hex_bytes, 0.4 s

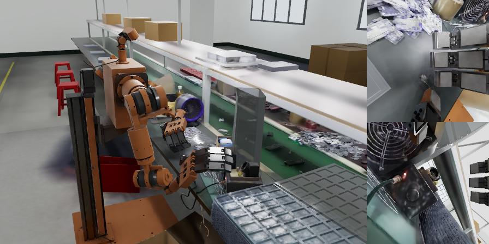R 158 717 1378, 88 33 34, -37 2 93, 114, tips -129 -30 147, -226 -162 111, -205 -196 107, -177 -221 95. L -46 835 1791, 26 95 15, 63 -5 -77, 13, tips -132 67 122, -115 86 113, -86 107 115, -64 132 104. Camera 860, 0 34 94, 100 0 0

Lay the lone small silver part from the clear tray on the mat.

8008008008008008000008008008008008008008008008008008008006F488E83E72A72AA8BE62800800800800800800800800800800800800
